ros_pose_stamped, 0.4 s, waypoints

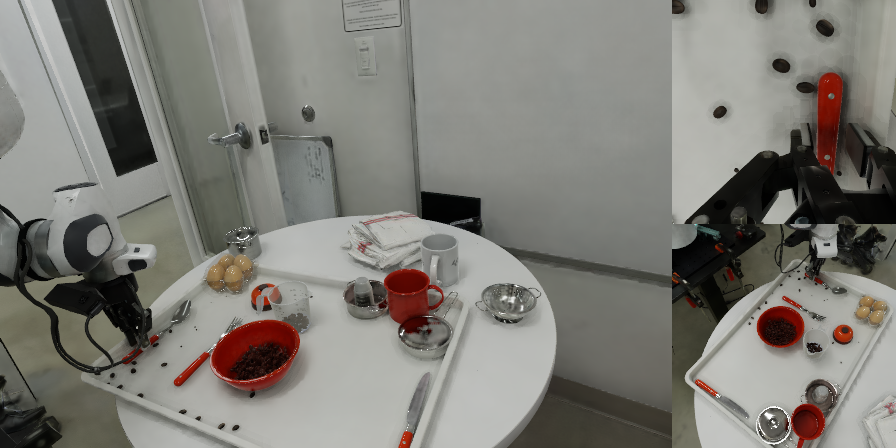R 445 283 33, -2 -1 -100, -8 100 -1, 28. Camera 120 -516 576, 72 55 -43, 54 -83 -14
pose: {position: {x: 0.4450, y: 0.2830, z: 0.0331}, orientation: {x: 0.040, y: -0.999, z: 0.005, w: 0.010}}
gripper: {position: 0.0275}

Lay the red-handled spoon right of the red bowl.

pose: {position: {x: 0.4491, y: 0.2838, z: 0.0244}, orientation: {x: 0.049, y: -0.999, z: -0.001, w: 0.002}}
gripper: {position: 0.0279}
